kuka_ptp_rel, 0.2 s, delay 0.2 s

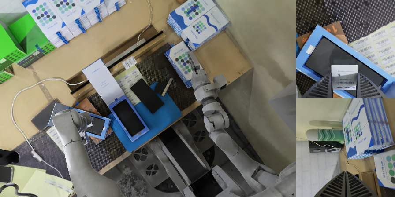R joints -102 3 -15 -128 70 28 -45, 571 -272 180, 88 -32 -35, -32 12 -94, 0. L joints -14 24 133 -45 67 -65 11, 603 292 61, 6 0 -100, 29 96 2, 47. Camera 393 86 1403, 10 -7 -99, -57 -82 0

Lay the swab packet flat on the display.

L: PTP_REL {A1 -0.73, A2 -1.87, A3 5.32, A4 0.66, A5 -3.37, A6 1.90, A7 1.67}
L: GRIP(45.2)
